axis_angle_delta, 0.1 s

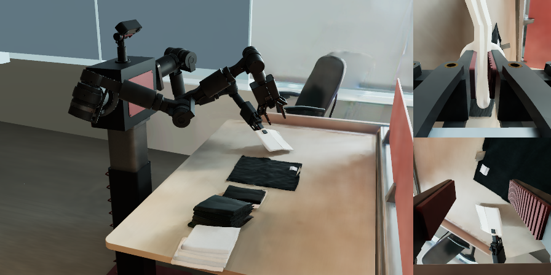R 615 79 310, 22 51 -83, -84 -33 -42, 59. L 470 521 82, 68 -60 -42, 31 -28 91, 9. Camera 936 -1677 868, -32 88 -34, 94 34 0

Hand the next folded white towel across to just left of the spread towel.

right position: 0.0 0.0 0.0; rotation: -0.87 -0.11 0.49 0.1; gripper: 6.0
left position: -0.2 -0.2 -0.8; rotation: -0.16 0.98 -0.12 0.8; gripper: 0.0
